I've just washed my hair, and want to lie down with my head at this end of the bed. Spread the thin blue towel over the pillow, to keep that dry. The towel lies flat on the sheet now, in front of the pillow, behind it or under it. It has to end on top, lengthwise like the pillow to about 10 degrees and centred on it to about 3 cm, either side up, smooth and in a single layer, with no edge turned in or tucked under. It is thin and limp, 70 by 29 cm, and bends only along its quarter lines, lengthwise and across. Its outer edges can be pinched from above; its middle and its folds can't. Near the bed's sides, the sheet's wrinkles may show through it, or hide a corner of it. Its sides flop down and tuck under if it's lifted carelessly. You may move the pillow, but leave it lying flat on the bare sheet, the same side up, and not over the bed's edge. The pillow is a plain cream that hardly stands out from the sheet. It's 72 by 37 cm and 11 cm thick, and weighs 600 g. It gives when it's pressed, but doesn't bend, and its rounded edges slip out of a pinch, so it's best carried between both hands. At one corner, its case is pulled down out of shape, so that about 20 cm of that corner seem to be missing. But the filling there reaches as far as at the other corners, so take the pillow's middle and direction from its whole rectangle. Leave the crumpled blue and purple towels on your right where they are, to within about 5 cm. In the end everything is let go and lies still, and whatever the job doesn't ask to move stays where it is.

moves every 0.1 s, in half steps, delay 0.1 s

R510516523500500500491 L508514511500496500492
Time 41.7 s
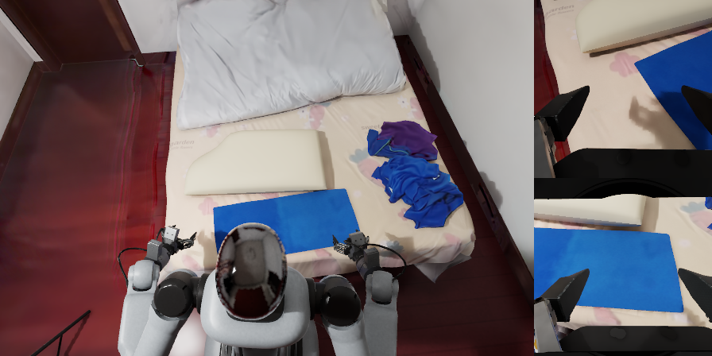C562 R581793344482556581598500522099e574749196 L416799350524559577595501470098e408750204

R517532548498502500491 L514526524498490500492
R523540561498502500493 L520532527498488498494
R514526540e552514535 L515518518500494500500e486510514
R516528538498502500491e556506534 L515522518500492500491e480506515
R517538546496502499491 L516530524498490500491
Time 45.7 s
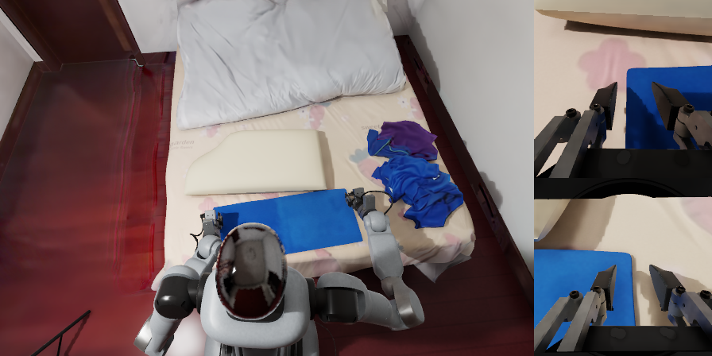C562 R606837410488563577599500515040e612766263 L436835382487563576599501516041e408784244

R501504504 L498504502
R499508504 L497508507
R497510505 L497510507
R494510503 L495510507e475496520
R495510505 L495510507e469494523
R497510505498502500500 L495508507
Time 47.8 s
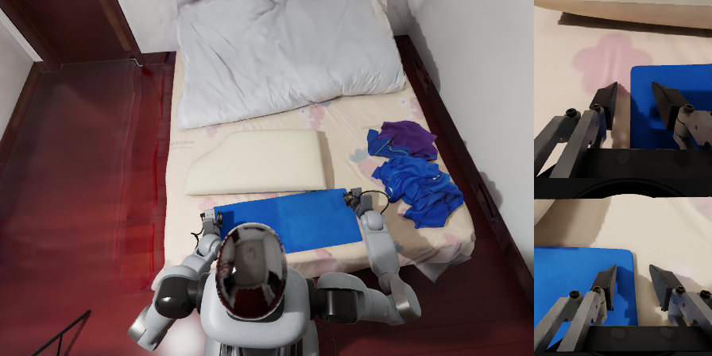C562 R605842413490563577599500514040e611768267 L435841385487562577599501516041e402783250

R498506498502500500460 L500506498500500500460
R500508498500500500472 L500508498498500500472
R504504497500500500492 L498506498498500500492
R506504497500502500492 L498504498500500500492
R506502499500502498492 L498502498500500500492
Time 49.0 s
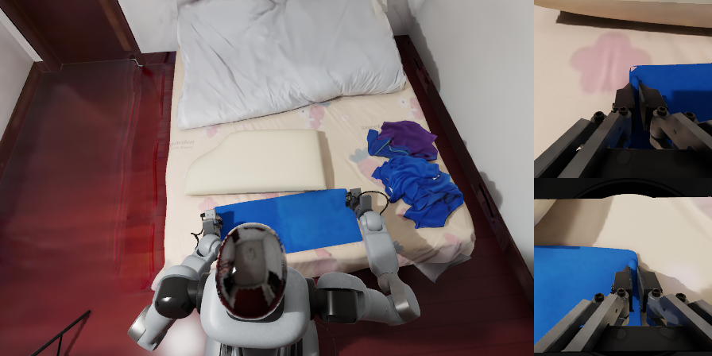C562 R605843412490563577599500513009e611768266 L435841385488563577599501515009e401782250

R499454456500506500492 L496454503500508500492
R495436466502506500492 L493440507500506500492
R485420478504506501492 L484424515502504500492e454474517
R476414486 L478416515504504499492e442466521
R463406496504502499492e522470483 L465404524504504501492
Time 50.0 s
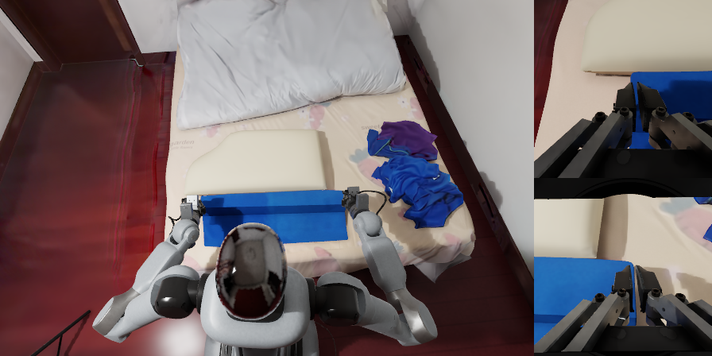C562 R594812400497564577600499504004e616760253 L421811389494565576600501506004e379767256

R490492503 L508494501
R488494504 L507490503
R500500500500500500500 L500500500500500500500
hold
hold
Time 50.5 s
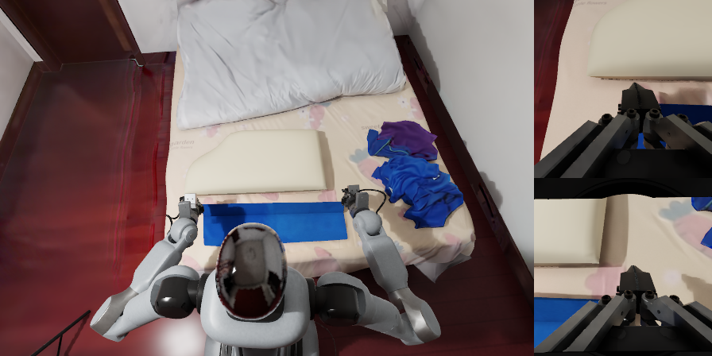C562 R594810400497563577600499504000e618758253 L421809389494565576600502506000e378766257

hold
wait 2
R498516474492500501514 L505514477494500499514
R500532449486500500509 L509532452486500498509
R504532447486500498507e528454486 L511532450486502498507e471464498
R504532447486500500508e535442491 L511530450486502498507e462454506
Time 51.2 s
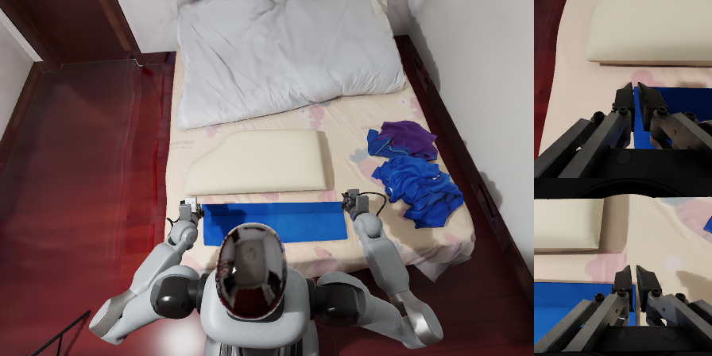C562 R594815394498568573600499504009e619755251 L421814383495570572600502506009e378764255

R503536441484500498507 L508534446484502500507
R500538443484500498505 L513532450486502498505
R500532447484500500510e526452500 L511532450486502498510e473464508
R504532445484500500509e533438505 L510534444484500500509e466454515
R504534447484498498506 L509532450486502500506
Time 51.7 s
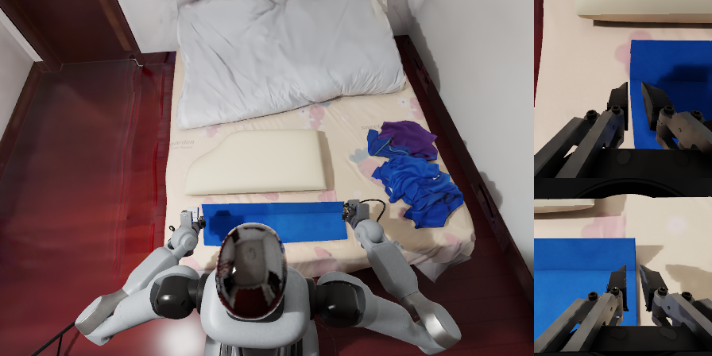C562 R596824380498578563600500503019e626744249 L423823371495579561600501506020e371755255

R499538441484500498510 L515532449486502498509
R501536443484500498509e519454507 L510532448486500498509
R498530450486500500506e525442518 L513530452486502498506e475464522
R504518471492498499500 L510518470492502499500e471458535
R498518472492498499509 L501510482494502501508
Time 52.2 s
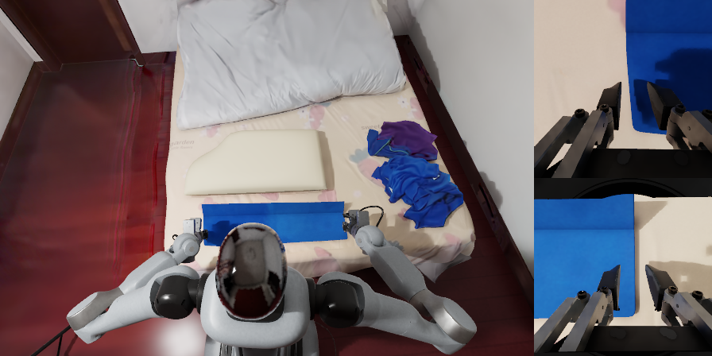C562 R597832367499585552600499503030e631732250 L425831358497586551600501505031e367749257

R500518472492500499509 L507514477494500499508
R500518472492500501506e518456526 L505514477494500499506
R499514478494500501500e521448533 L505512479494500499500e487480520
R504510483 L506510483e486476524
R498508486496500499500 L502506490498502500500
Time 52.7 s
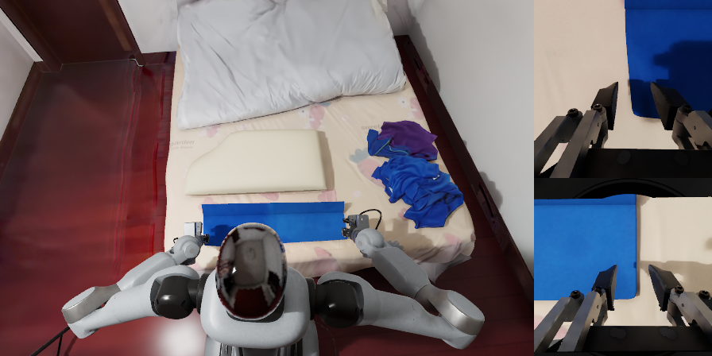C562 R597836361499588547600500503038e634725254 L426835353497589546600501505039e364745260

R498506488 L504506489
R497506492496500501500e507476519 L503504491496500501500
R498506490e510472523 L502506490
R503504491 L505506493e492488515
R501506492498500500500 L503504493498500498500e491484520
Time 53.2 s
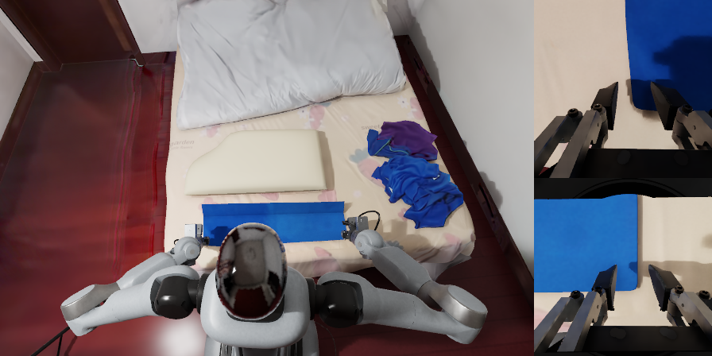C562 R597838358499590544600499503038e635721257 L426836351497590544600502504039e364744262

R499504494
hold
hold
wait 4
R500508502 L500508502
R501514504 L501514504
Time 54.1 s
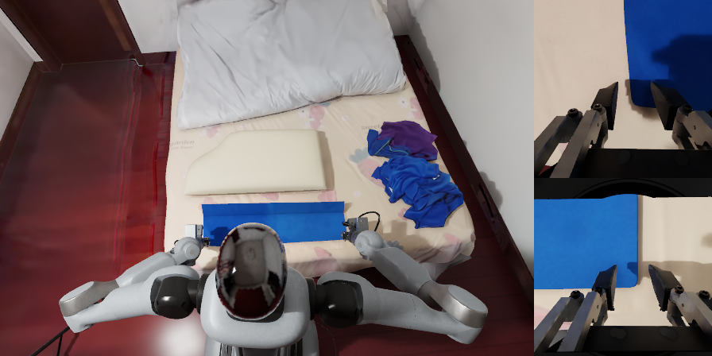C562 R597838357499590544600500503038e635721257 L426837350497590543600501504039e363742264

R501514504 L503516504
R500508502 L502510502
R502508502e502496512 L502510502e500498510
R502510502e502498512 L502512502e498500510
R503512504 L500512502
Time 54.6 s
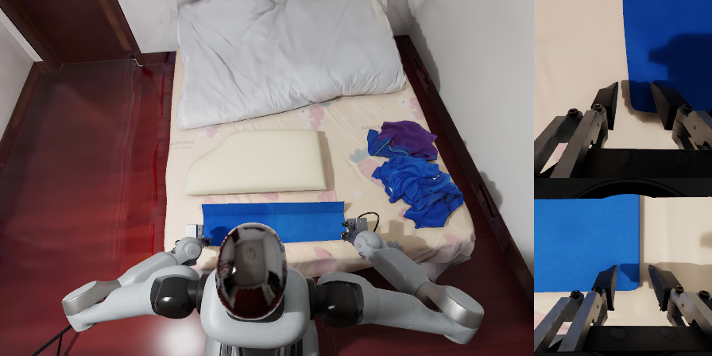C562 R596841358499590544600500503038e634724257 L427839351498590543600501504039e363744264

R500514502 L500512502
R500508502 L502508502
Re503494508 L502504500
Re503492510 L502502498
L504502497
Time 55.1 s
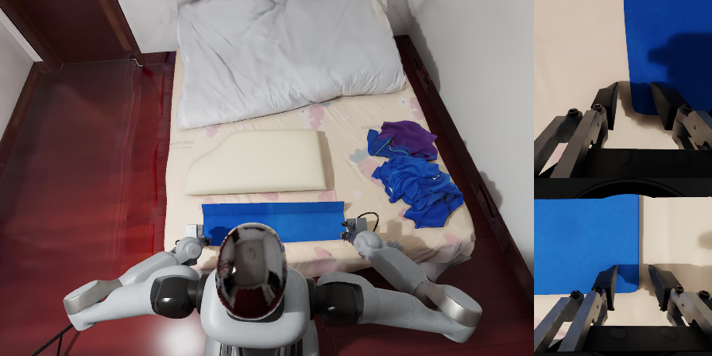C562 R597843358499590544600500503038e634725258 L426841351497590543600501504039e363745265

L502502498
hold
hold
R502500498500500500462 L502502498500500500462
R502500498500500500462 L502502498500500500462
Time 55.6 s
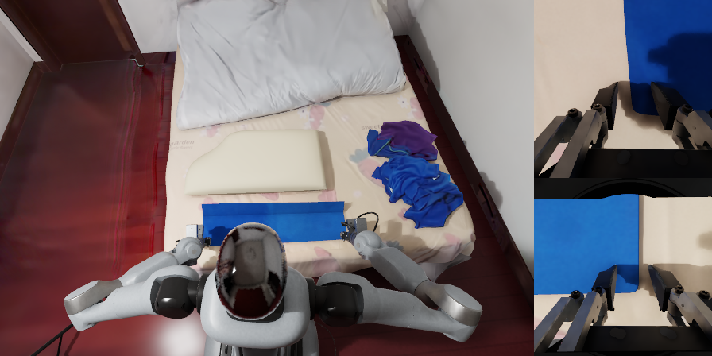C562 R596843358498590544600500504033e634725258 L427841351498590543600501504033e364745265

R504502497498500498472 L496502499500500502473
R500502498498500500492 L498500498500500500493
R500500500500500500492 L498500500500500500493
R500500500500500500492 L498500500500500500493
hold
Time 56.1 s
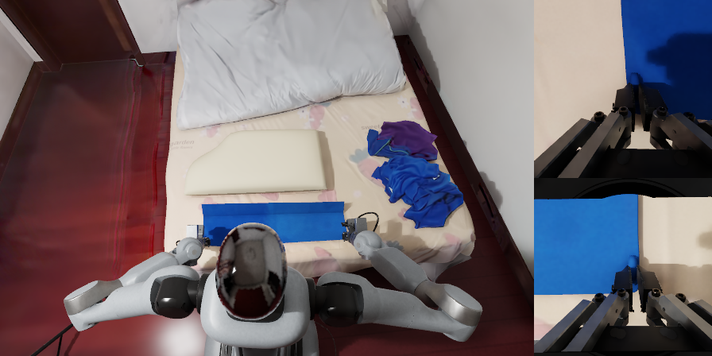C562 R597843358499590543600500503009e634724258 L427841351498590543600501504009e363745265

hold
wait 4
R501494480 L499496480
R502490459 L500490458
R504492447 L504490447
R504494449 L504492449
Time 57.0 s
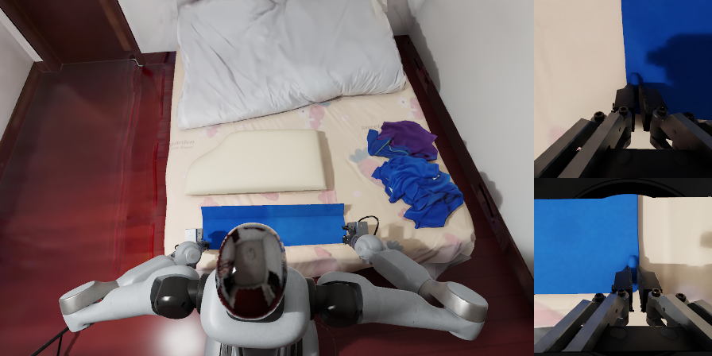C562 R597842353498590543600501503009e635717260 L427841345498590543600500504009e362740264

R505498451 L505496453
R504502457 L504500459
R503502465 L503500467
R503502481 L501498482
R502502486 L502498486
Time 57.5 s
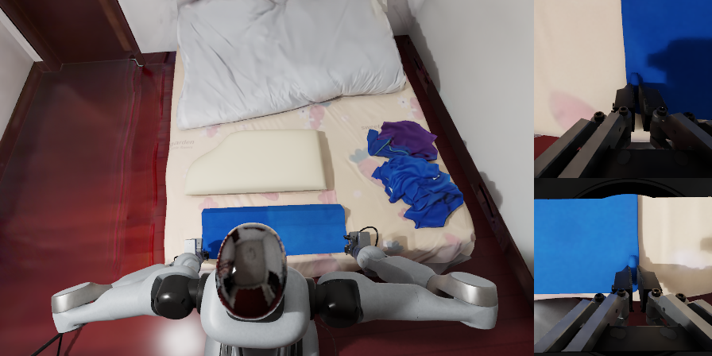C562 R597842343498590543600500503009e637705265 L427841336498590543600500504009e360734263

R502502486 L502500488
R504502483 L502502484
R502502488 L502500488
R502500490 L502500488
R502500490 L502500488
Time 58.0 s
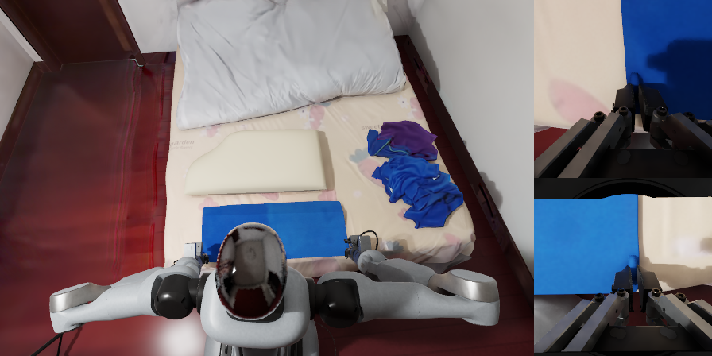C562 R597843339498590543600500503009e637702266 L427841332498590543600501504009e359732263

R502502488 L502500488
R503502491 L502500490e503502491
R503500495 L501500494e503504491
hold
hold
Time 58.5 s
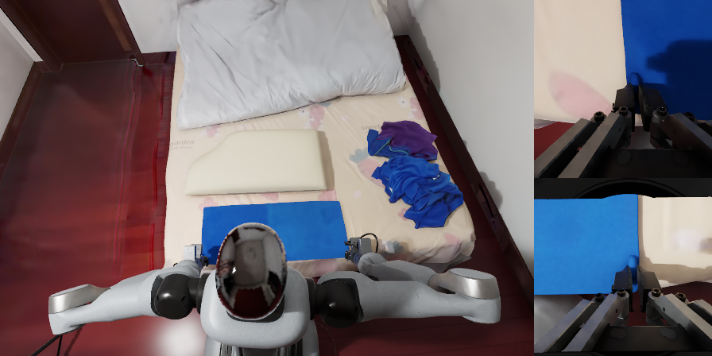C562 R597843337498590543600500504009e637700267 L427841330498590543600501504009e359731261

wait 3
R502500502502500500514 L502498502500500500514
R502500502502500500510 L502498502500500500510
R502500500500500500507 L502500502500500500507
L504500501
R496500499
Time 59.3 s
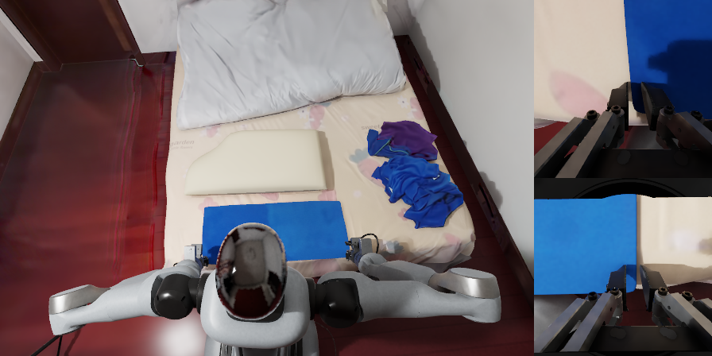C562 R598843337499590544600499503017e637700268 L427841330497590543600501504017e359732261

R496500499
hold
R498498500500500500518 L500498502500500500518
R498496502500500500518 L500496502500500500518
R502480510500500500517 L497480507500500500517
R505464517502500500508 L494464513500500500508
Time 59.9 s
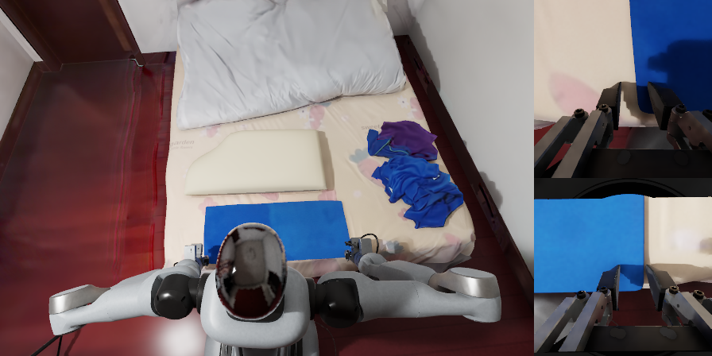C562 R598842337499590543600500503033e637699268 L427841330497590543600501504034e359732262

R501464546508500501500 L494464543508500501500
R496476565512500500500 L495472563514502502500
R496484553512500500500 L495484547512500500500
R500492557514500500500 L493496550512498500500
R500498569516500500500 L493502564514500502500
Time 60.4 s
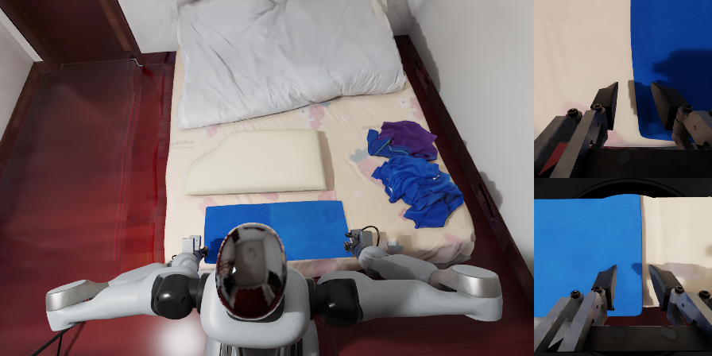C562 R597836347498587549600500504039e636700267 L426834340498587550600501504039e359730264

R500498579518502501500 L493502572516500502500
R500498581518502501500 L490504568516498502500
R500498581518502501500 L490504568516498502500e522554483
R500498581518502501500 L492504568516498502500e524554484
R500498581520502499500 L491502572516498502500
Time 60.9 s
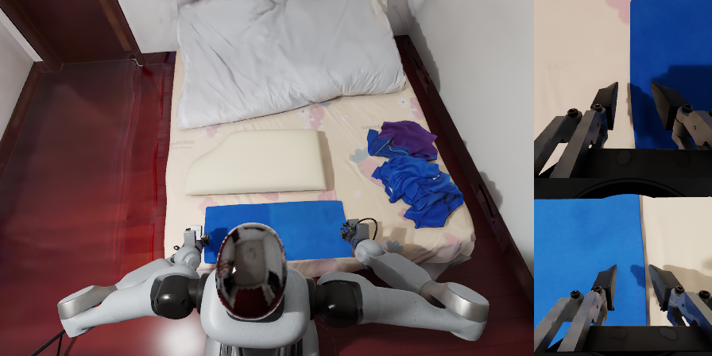C562 R596837365497579561600501504039e635719258 L426835357497578562600501504039e363742261

R500498579518502499500 L491502572516500502500
R498500569516500502500 L490504564516500502500
R503498546510500500500e481552493 L492504540510498502500
R503502536508502501500e483544493 L492506529506498501500
R502498538510502500500 L497502533508500501500
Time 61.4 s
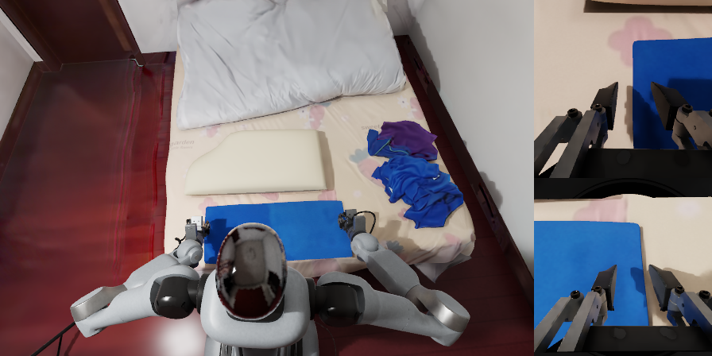C562 R595837380497570571600500504039e630737255 L425835372496570571600501504039e367751261

R501498536508500501500 L493502533508498501500e514524498
R501500530506500501500 L496502525506498501500e514522496
R502500526506502499500 L493500521
R501500520 L495500519504500501500
R502498516504500499500 L496500517
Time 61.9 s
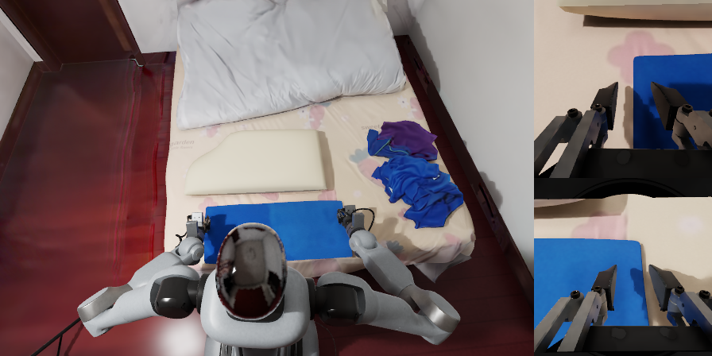C562 R594837387497566575600501504039e627744256 L424835379496566575600501505039e370756261

R504498516 L498502512504500499500
R500500514504500499500 L498500512
R500500516 L498502512
R500500512 L498500510502500502500
R501498508 L499500504
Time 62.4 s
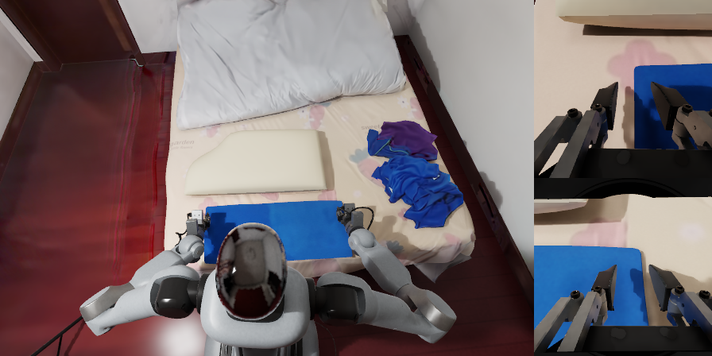C562 R594837391497564577600500504039e626746257 L424835382496564577600501505039e371757262

R501500504
hold
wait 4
R505506507 L503508510
R508514511502500502500 L506514515
R507512509 L504512512
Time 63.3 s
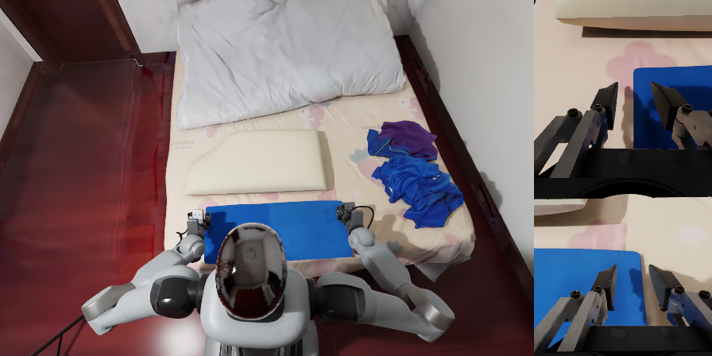C562 R595837392497563577600500504039e625748258 L424836383495563577600501505039e372759263

R507512505 L501512508
R505510507 L503512510
R505510507 L505512507
R505508503 L503508506
R503508504 L500510502
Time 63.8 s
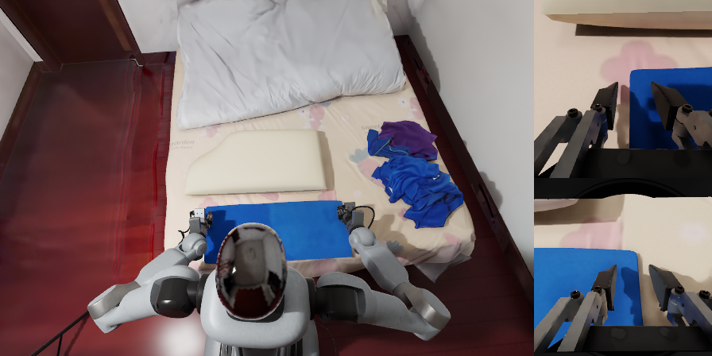C562 R596840394497563577600501504039e624750258 L425839386495563577600501505039e374762264

R502510502 L500512502
R500512502 L500514500
R502508500 L500510500
R500504500 L500504500
hold
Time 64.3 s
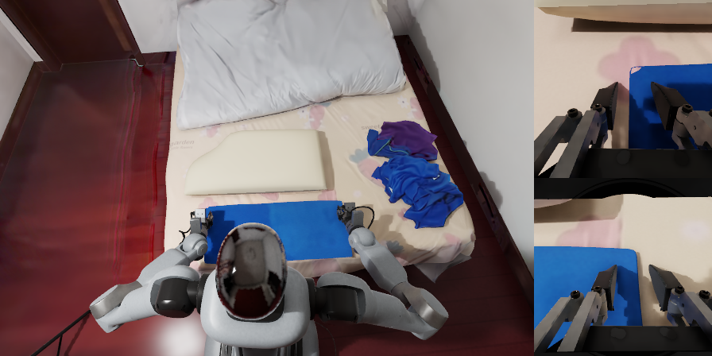C562 R596842394497563578600501504039e623751259 L425841386495563577600501505039e375763264

hold
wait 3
R502502498500502498461 L500504500500500500461
R502502498500502498461 L500506500500500500461
R504502497498502500472 L496506499500500500473
R500502498498500500492 L497504496500500500492
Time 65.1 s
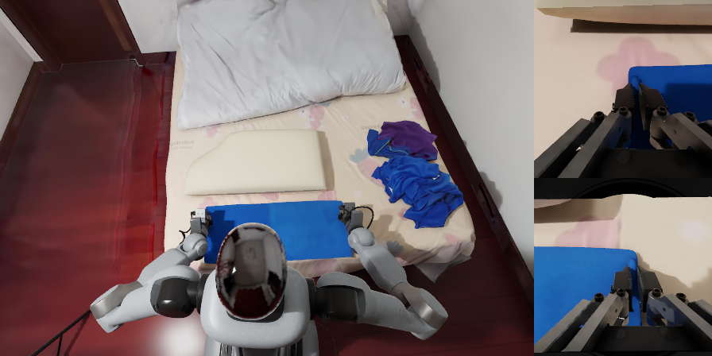C562 R596842394498563578600500503009e623752259 L426841387496563578600501505009e375763264

R500500500500500500492 L499504496500500500492
R500500500500500500492 L499504496498500500492
L500504498
hold
hold
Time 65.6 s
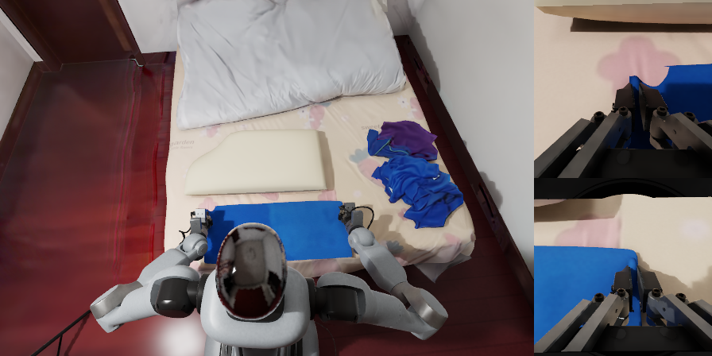C562 R596842394497563577600500503009e623751259 L425841387496563578600501505009e375763264

hold
R494474501 L494474499
R490446503 L488444502
R485420510 L484418513
R484408517 L483404521
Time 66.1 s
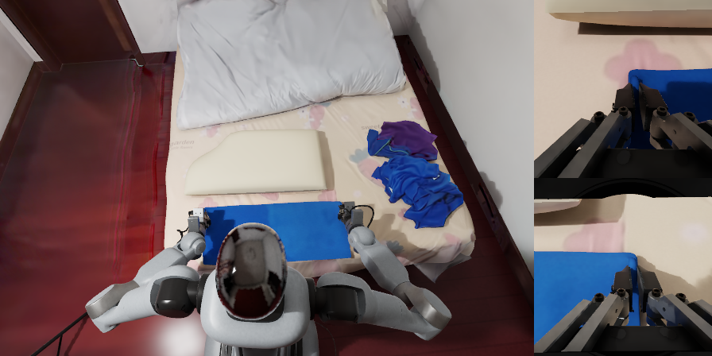C562 R595837394497564576600501503009e625749259 L424836385495565576600501505009e372759264

R479402519 L479398523
R477398520e510482497 L480394525506502499492
R477394520e508484499 L478392528506502499492e476456500
R477394520504502499492 L478394526e480460499
R488432516 L489430520
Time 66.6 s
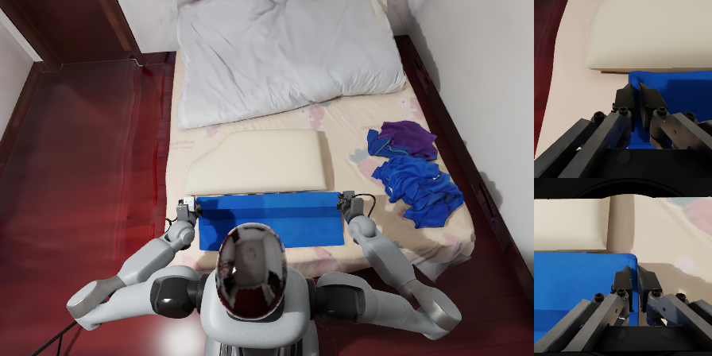C562 R590815396497565576600501503009e628743258 L418814390497565576600500504009e365748265

R494466513 L496468513
R503492504 L503492504
R503492504 L503492504
R503492504 L501490504
R503492504 L501490506
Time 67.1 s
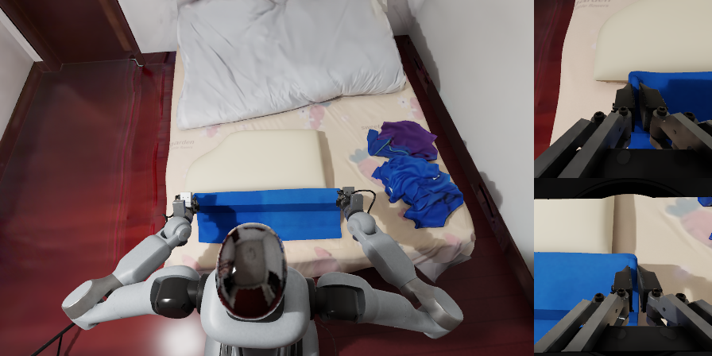C562 R588810398498564577600500503009e629742259 L417809391497564577600500504009e364746265

R503494504 L501492504
R502496502 L501494504
L500496502
hold
hold
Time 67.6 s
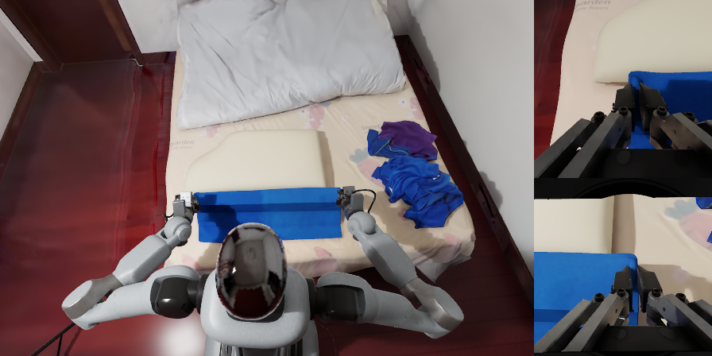C562 R588809398498563577600500502009e628742259 L417808391497563577600500504009e364746266

hold
hold
R485490522 L484490525
R469482547 L469480547
R459474561 L457476561500500502492
R473482538e497510545 L471486539
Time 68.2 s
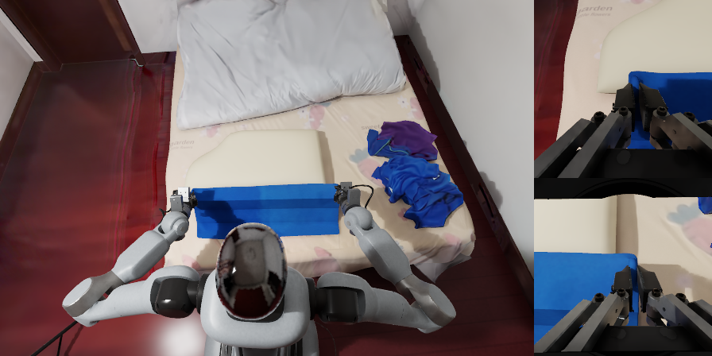C562 R585807403498564577600500502009e626747264 L414805397497563577600500504009e364746268

R476486542e499500549 L474490540e494490527
R476490552 L474492553e496494537
R465486564 L461486565
R472490569 L469494565
R479496572e483508573 L476500570
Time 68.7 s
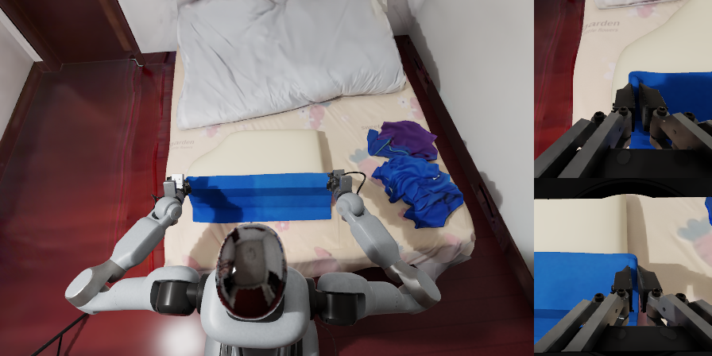C562 R578803416498563577600500502009e622754277 L407801411497563578600501503009e364746277

R483500571e487494575 L478504570e510512555
R487504573 L483506571e509504557
R487508573 L483508571
R489510573 L486512571
R495506547e495480549 L490510544
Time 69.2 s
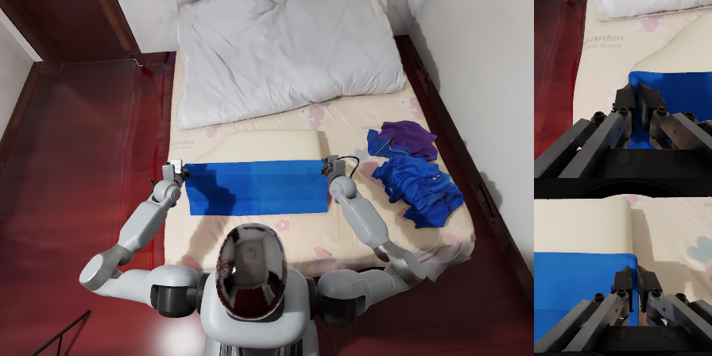C562 R574803435498563578600500502009e616756294 L403801429497563578600501503009e368751290

R495508547e498472551 L491510546e506490542
R497510561 L495512559e510488555
R493512574 L489512573
R497508547 L493512546
R499510547e489476544 L494514543
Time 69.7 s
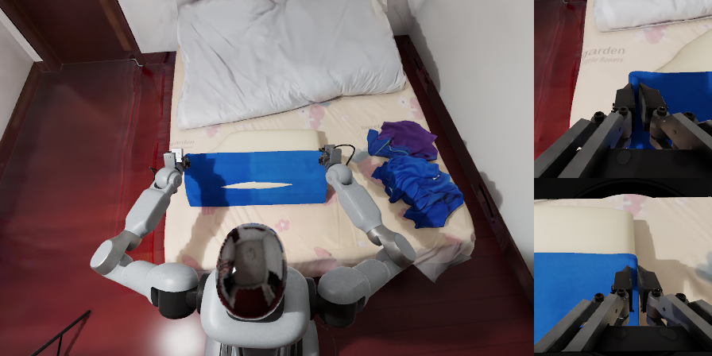C562 R573804449498563578600500502009e611754307 L401802443497563578600501504009e373752302

R497512561e480470558 L497516557e518490554
R499510575 L497516571e524486565
R501508548 L492512544
R501510546 L494514543
R499512563e464478554 L497518559
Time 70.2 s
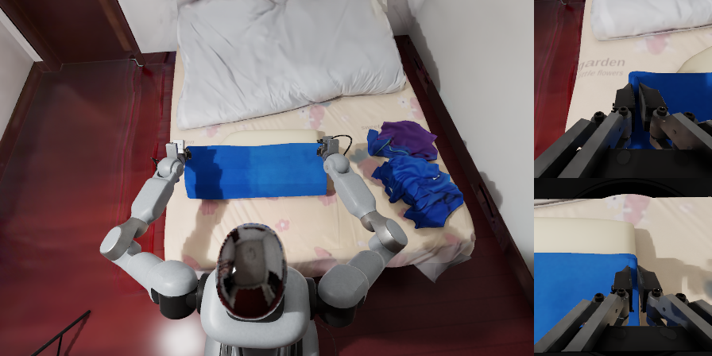C562 R572807462498563577600500502009e605750319 L401804457497563578600501503009e378751314

R500512569e459472561 L496518565
R501514561 L494520555e530482554
R502516550 L495520547e528480548
R500514542 L494518541
R503510532 L496514529
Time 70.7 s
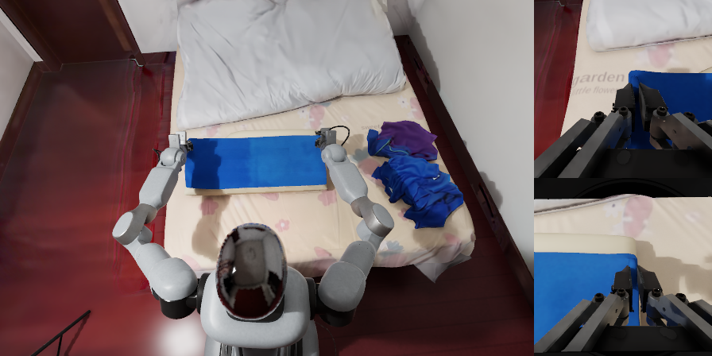C562 R571810477498563577600500502009e595746331 L400808471497563578600501503009e386750326

R502510526 L497514521
R501510522 L497514519
R501508518 L498514516
R500506514 L498512512e509486517
R500504514 L500510510e506484515
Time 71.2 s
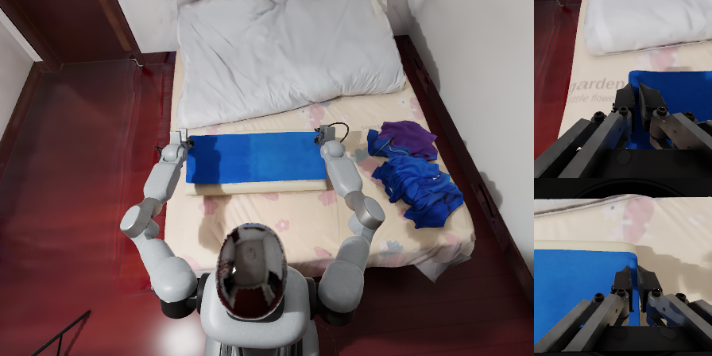C562 R571812482498563577600500502009e588744336 L400810477497563578600501504009e391749331

R500504514e486484516 L498508510
R500504512e488484516 L500508510
R504504512 L502510510
R501502508 L499508506
R501500504 L498506500
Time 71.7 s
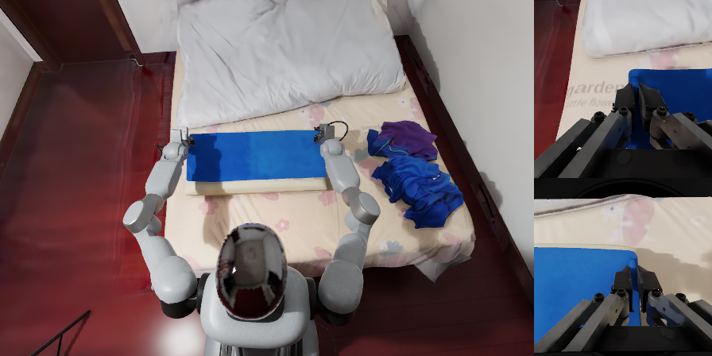C562 R571814485498563577600500502009e585742339 L400811480497563577600501504009e393747334

hold
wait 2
R500498502500500500514 L500502500500502500514
R500498500500500500509 L500502500500502500509
R498500500500500500506 L498500500500500500506
hold
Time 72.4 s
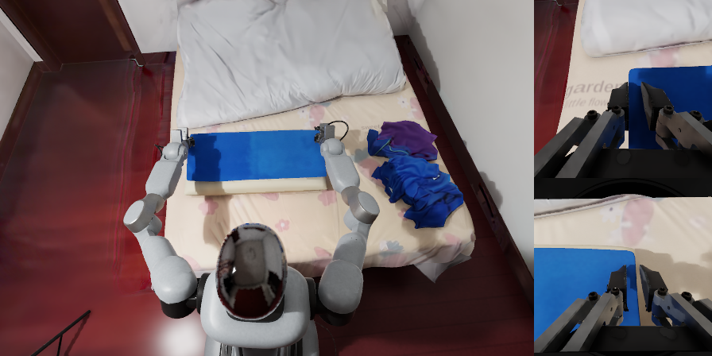C562 R572813485498563577600500502017e584742339 L400812480497563577600501503017e393747335

hold
hold
R500498498500500500517 L500498498500500500517
R500498498500500500516 L500496498500500500517
R504480487500500500516 L496478488500500500516
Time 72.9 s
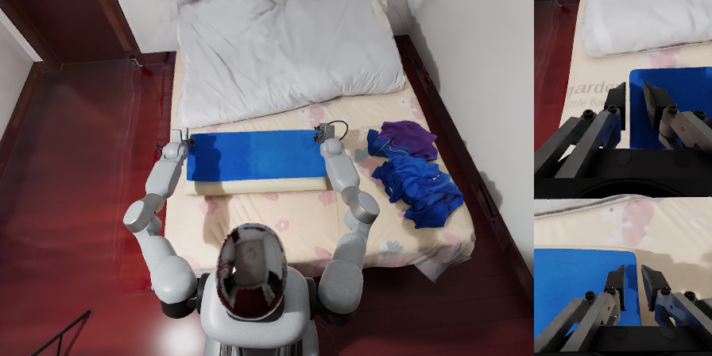C562 R572813485498563577600500502021e584742339 L400812480497563577600501503022e393747335

R511462476500500500508 L494462477500500500507
R513442466 L489442465
R510434458 L493436456
R516432445 L488432445
R525432436 L484434434e432460439
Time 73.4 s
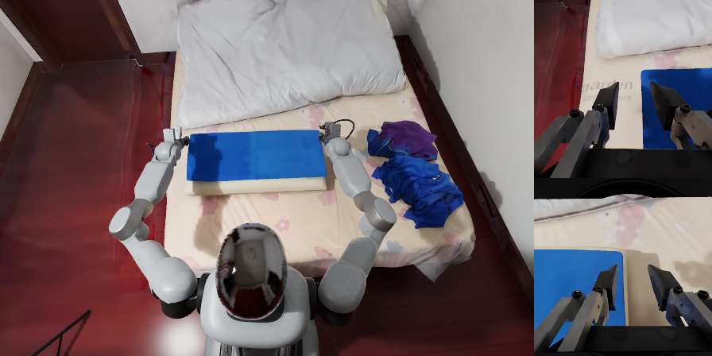C562 R577801477499563577600499501037e598740331 L395800471496563577600501504037e383743326

R530434429e582468439 L477436427e431452434
R529432427e579458437 L476434425
R513458455 L495460456
R496486486 L510490486
R486502498 L516504498
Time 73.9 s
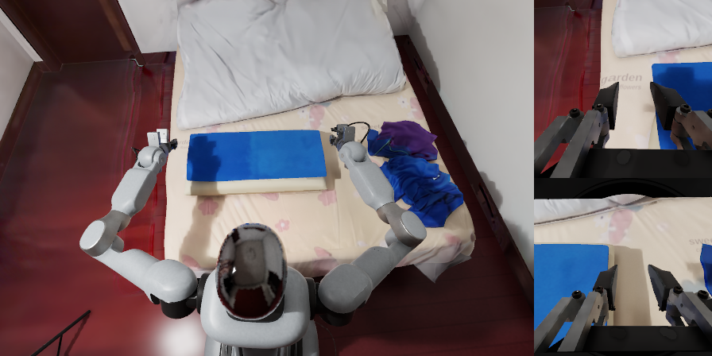C562 R585788464499563578600500501037e615734319 L388786457496563578600501504037e369735312

R496502499 L508504499
L506504499
R498502498 L506504499
L504504499
L504502499
hold
